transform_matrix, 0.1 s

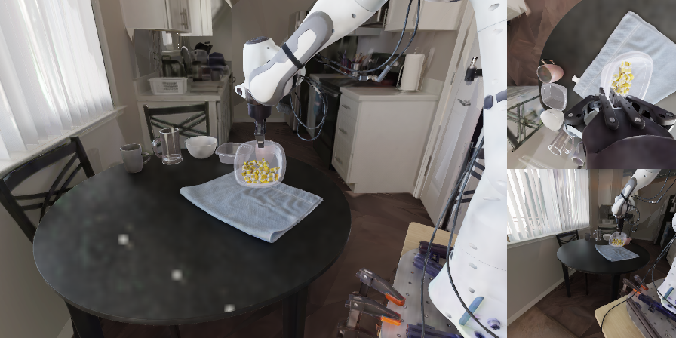R 635 -209 199, 13 -28 -95, -46 83 -31, 16. Camera 139 568 509, 51 -75 -41, -83 -56 0
matrix: -0.877 -0.461 0.132 0.635 -0.479 0.832 -0.278 -0.209 0.018 -0.307 -0.951 0.199; gripper: 0.016

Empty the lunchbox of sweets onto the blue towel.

matrix: -0.884 -0.388 0.261 0.604 -0.468 0.727 -0.503 -0.169 0.006 -0.566 -0.824 0.204; gripper: 0.000
